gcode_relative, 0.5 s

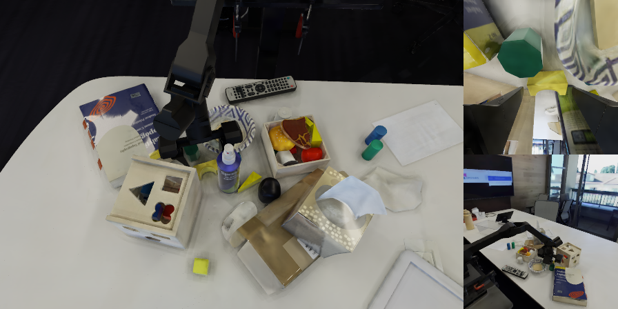R 543 -176 42, 39 10 -92, -25 97 0, 73. Camera 848 -110 693, -45 0 -89, -1 100 0

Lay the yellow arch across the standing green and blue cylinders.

G91 G1 X4.4 Y0.2 Z-8.4 A0.0 B0.0 C0.0 S72.3
